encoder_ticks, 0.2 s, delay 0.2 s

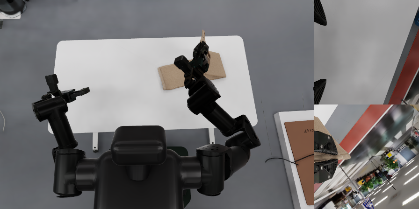R joints -27 -41 29 -133 -14 74 -31, 595 -281 326, 96 -24 -15, -4 -66 75, 9. L joints -11 14 22 -114 -12 88 -57, 468 337 93, 61 -38 -70, -6 -90 43, 94. Camera -22 -47 1281, 31 -2 -95, -2 -100 1
1743,1587,2380,536,1883,2892,1698,9,1928,2203,2296,748,1914,3049,1399,94

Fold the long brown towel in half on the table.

1739,1625,2473,571,1926,2885,1649,0,1928,2203,2296,748,1914,3049,1399,94
